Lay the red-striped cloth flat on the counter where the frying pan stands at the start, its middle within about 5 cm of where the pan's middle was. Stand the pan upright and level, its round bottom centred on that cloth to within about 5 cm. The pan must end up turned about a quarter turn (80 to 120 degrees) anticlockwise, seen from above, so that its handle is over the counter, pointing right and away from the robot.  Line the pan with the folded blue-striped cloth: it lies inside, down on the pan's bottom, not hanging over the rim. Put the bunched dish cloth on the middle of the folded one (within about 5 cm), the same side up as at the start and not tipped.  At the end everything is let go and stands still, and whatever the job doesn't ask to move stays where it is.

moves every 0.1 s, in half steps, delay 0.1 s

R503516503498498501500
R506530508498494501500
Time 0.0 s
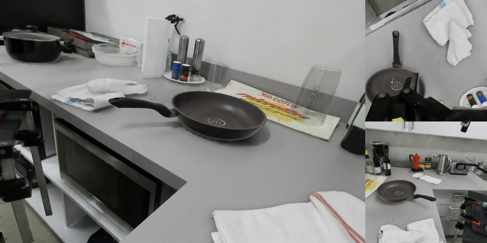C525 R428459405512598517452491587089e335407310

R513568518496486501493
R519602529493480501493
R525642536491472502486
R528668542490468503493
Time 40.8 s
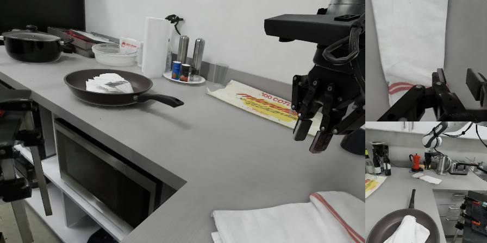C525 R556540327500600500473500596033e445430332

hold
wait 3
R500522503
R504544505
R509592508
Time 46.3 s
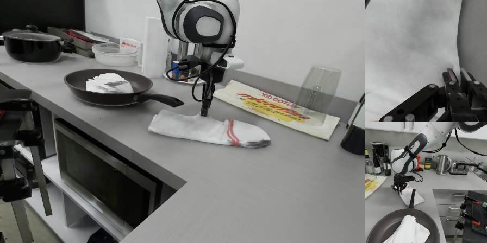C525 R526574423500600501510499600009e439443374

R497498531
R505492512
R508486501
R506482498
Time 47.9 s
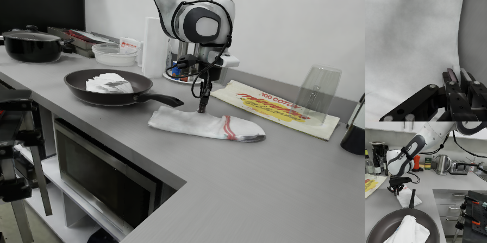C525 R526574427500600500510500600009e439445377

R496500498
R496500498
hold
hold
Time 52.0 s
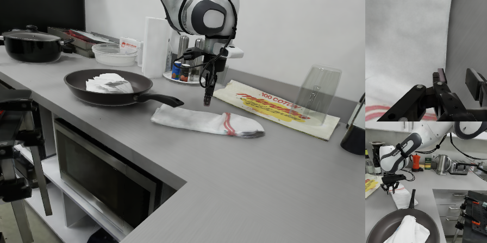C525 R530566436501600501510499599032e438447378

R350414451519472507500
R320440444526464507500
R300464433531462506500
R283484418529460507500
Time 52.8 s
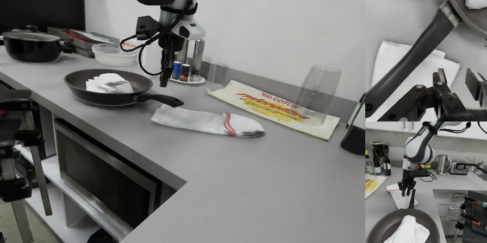C525 R486554425489597524484475595032e423412359

R355494439526466494500
R382492450524470491500
R424488465519478489500
R456486479514484488500
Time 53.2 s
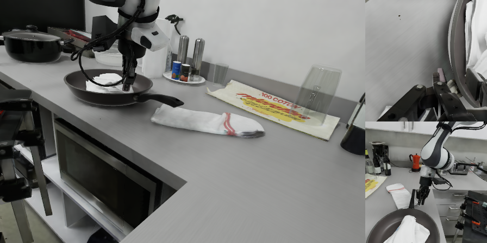C525 R460557416481592533471462588032e418406351

R491482492511490488500
R511480504508492488500
R522478510507496489500
R527478514504496489500
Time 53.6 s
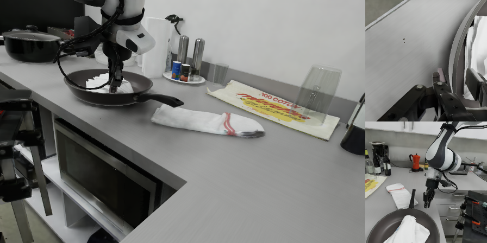C525 R453557412480591535467459585032e416404349

R528478515504498489500
R528478515504498489500
R524478514505498491500
R519484510503498495500
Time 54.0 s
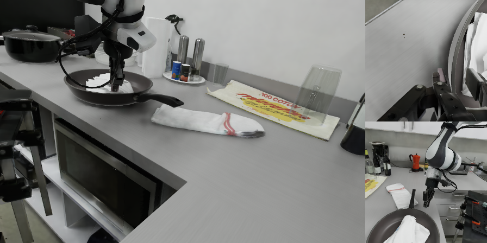C525 R455556413482592536465460585032e415404349

R512492505
R505498503
R501502502
R498504501
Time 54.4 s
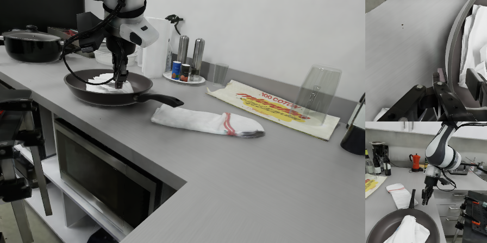C525 R457554414484592537463460584032e414403348

R498504501
R498504501
R498504501
R498504501
R498504501
R498504501
R498504501
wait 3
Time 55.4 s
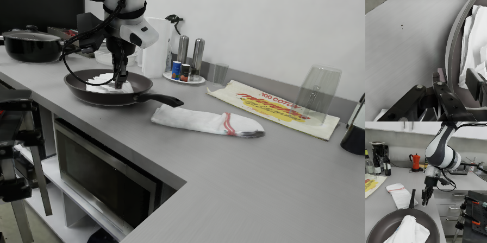C525 R456555414484592537464460584032e414403348

hold
hold
hold
hold
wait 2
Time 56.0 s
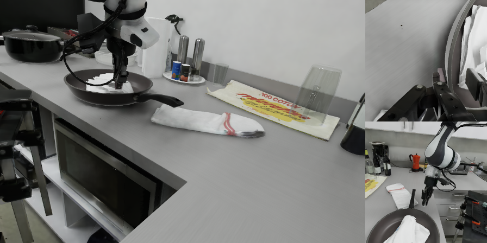C525 R457555414483591537464459584032e415403348

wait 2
R496522508
R493544519
R489568527
R491586536
R492590538
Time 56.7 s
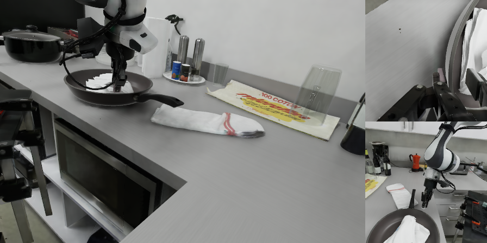C525 R455559415482591537464459584032e419406349

R494588539
R497574534
R500560528502504496500
R504538520500504494482
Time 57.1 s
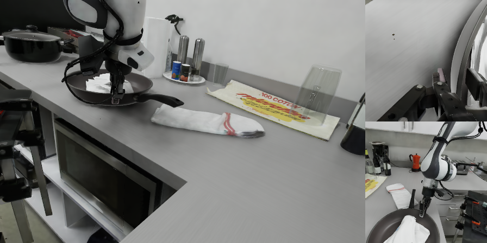C525 R453570419481591536464459584032e429414352

R504520515500504494482
R505506512500504494472
R504498507500502494481
R502494506500502494489
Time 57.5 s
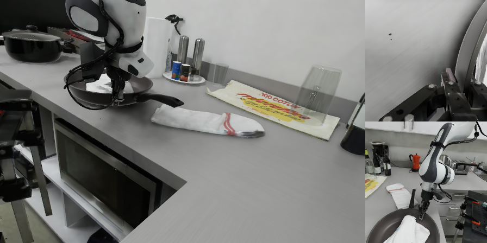C525 R453573421481591537464458583009e432418353

R503490503500502494493
R503484503500502494493
R503478503500502494493
R503478503500502494493
R503478503500502494493
R503478503500502494493
R503478503500502494493
R503478503500502494493
R503478503
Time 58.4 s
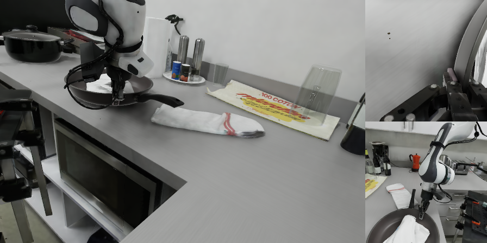C525 R453573421482591537464459584007e432418353

R500480503
R501484502
R500492500
hold
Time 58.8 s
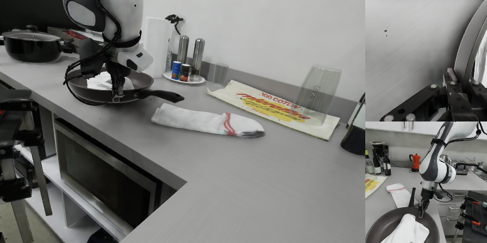C525 R453570421484591537463459584007e430416353

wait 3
R500502503
R500502503
R500502503
R500502503
R498502504
R498502504
R500486503
R500468503
R513442497
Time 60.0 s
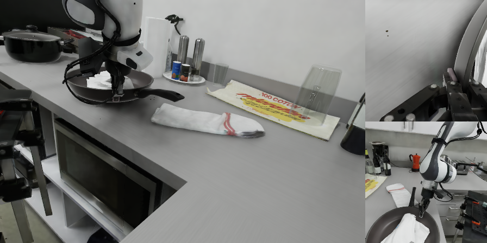C525 R453570421484591537463459584007e429415353

R526416491498502501493
R565420472498506501493
R597432450497510500493
R627456433494512500493
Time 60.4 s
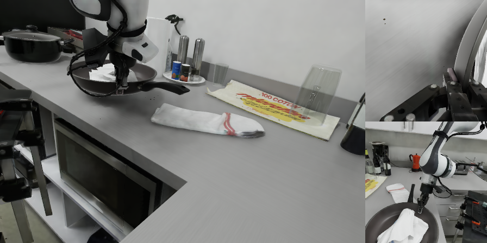C525 R458562421483591539463458583007e425411351

R644476426496514501493
R653488427497514503493
R657494431498514504493
R657500439498514504493
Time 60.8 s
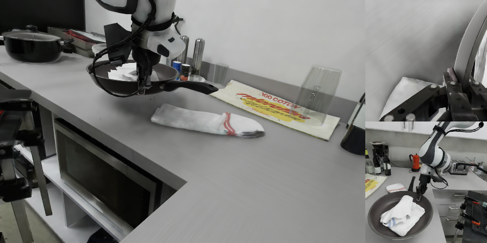C525 R477557410487591539467459585007e424409347

R658508443498514504493
R658512443497514505493
R658516443497514505493
R660518439497514505493
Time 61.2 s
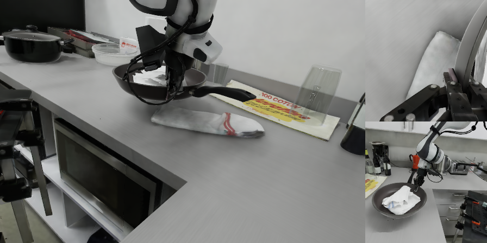C525 R499555401489591540471459586007e430413344

R662520438497514505493
R656520440497514505493
R647522442497514505493
R626532452497512505493
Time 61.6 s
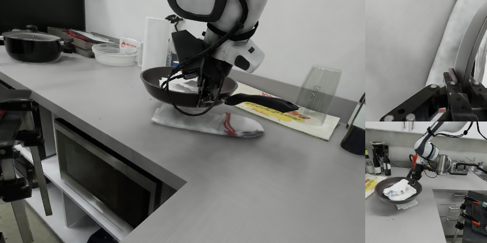C525 R524554391492591541477458588007e438422341

R607540460497512505493
R573558472495508507493
R547572481494506505493
R525578489494504505493
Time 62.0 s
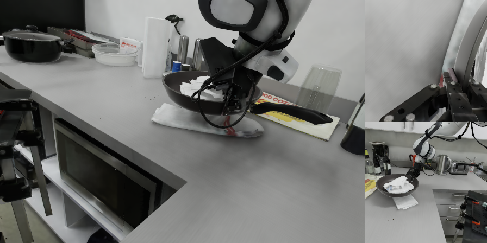C525 R536556386493590542480457588007e444429340

R512576493494504505493
R508566494494502505493
R509558492494502502493
R509548492493502501493
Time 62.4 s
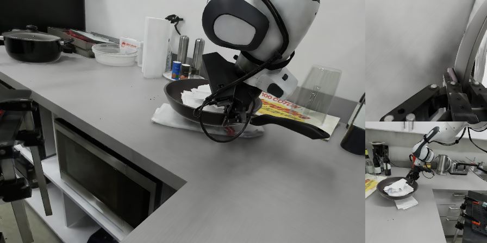C525 R537564386491590542481457588007e447435340

R509542492493502501493
R508540491493502501493
R508540491493502501493
R505536491493502501493
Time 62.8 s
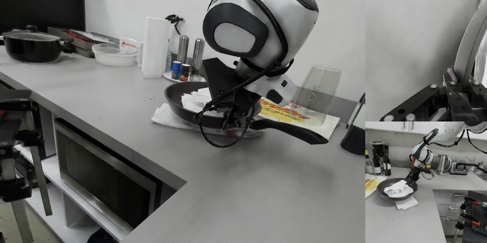C525 R537566386491590543481456588007e449437340

R505534491492502499493
R505530491492502499520
R505528491492502499520
R505528491492502499519
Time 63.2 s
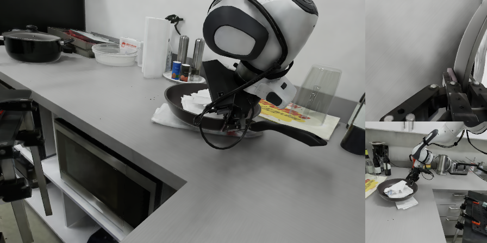C525 R538566387492590543481456588017e449438340

R495536488493502501510
R487542485493502504500
R486542483493502504500
R490536485491502502500
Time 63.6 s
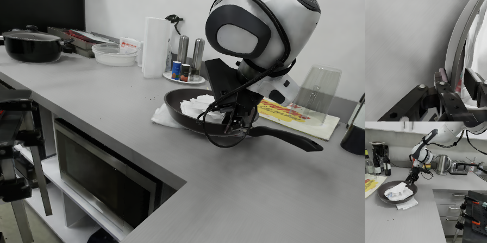C525 R539567387492590542481457588027e449439340

R495522488494502500500
R500508494
hold
R502494499
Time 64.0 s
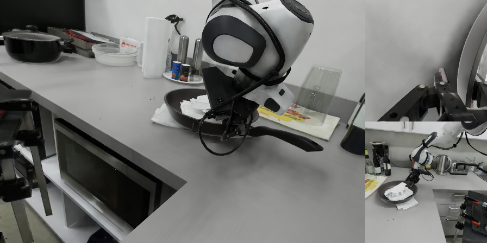C525 R538571385491591540482459590027e450440341

R500494500
R499494498
R497494500
R497494500
R497494500
R497494500
R497494500
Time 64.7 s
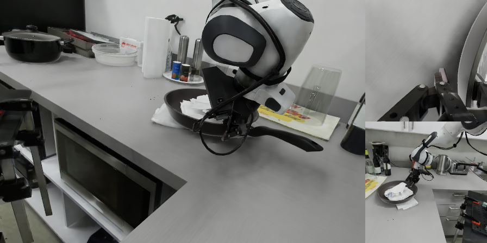C525 R538571385492591540482459590027e450440341

R497496500
R497498500
hold
hold
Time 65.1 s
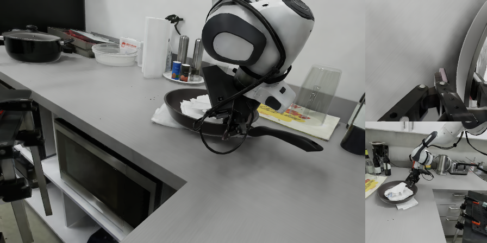C525 R538571385492591540482459590027e450440341

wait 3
R500480494496500501505
R503462487492500499505
R502422480479498497509
R499388477466498494505
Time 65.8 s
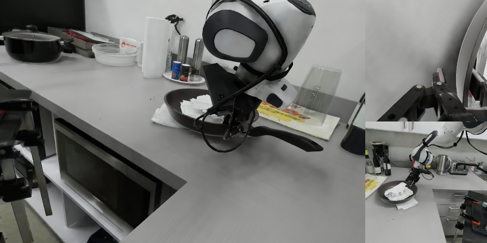C525 R539568384493592538482461591033e449438341

R487356469465498495500
R475336464466500497500
R463346453476500499500
R457366439486500502500
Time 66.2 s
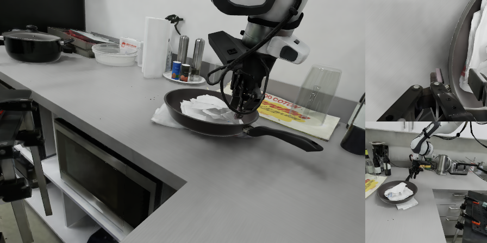C525 R540549380497597522480477595037e441426345

R459406445493500504500
R464438454
R474472475
R482492491
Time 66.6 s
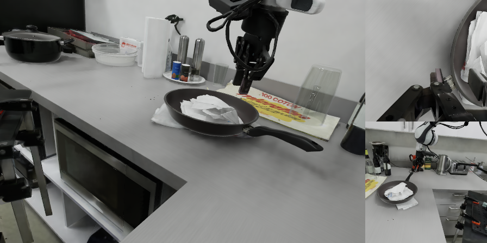C525 R536532372498598518482482597037e432415344

R489502499
R494504502
R497500503
R498498504
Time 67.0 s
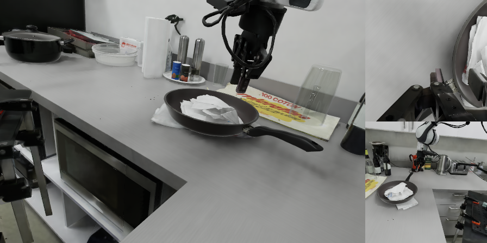C525 R535533371497598518482482597037e431414344

R501498504
R504498505
R504496505
R507498505
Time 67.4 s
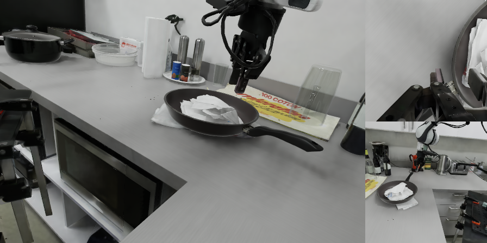C525 R534533371496598517482482597037e431414344

R505498503
R504500502
hold
R503504500
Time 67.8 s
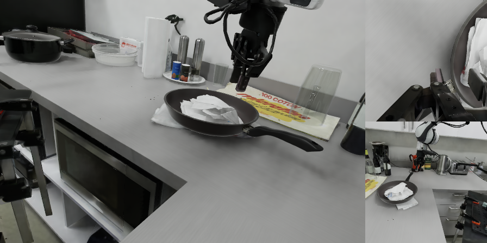C525 R535532372496598518481482596037e431414344

R501504502
R501504502
R501504502
R501504502
R501504502
R503504500
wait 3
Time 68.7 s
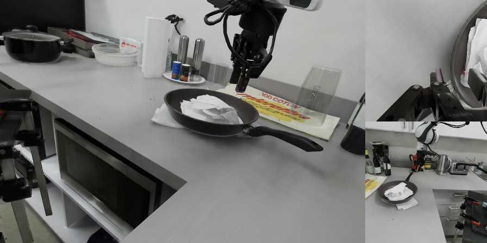C525 R535533372496598518481482596037e431414344

hold
hold
hold
hold
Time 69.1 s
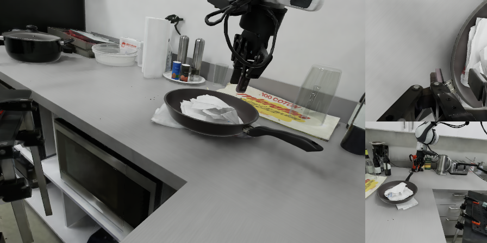C525 R535533372496598518481482596037e431415344

done
